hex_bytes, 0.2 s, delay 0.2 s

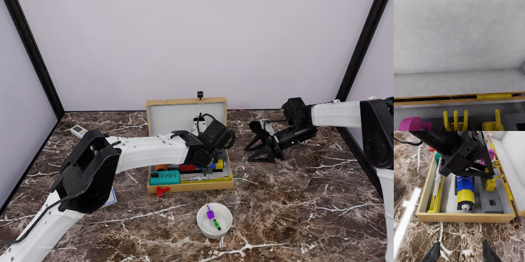R 160 588 583, -86 50 -6, -6 0 100, 42. L 3 617 628, -4 64 77, 100 0 6, 16. Camera 663, -1 65 76, 100 1 0

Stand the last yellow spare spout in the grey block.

8008008008008008008F18038087D6800800800AE6
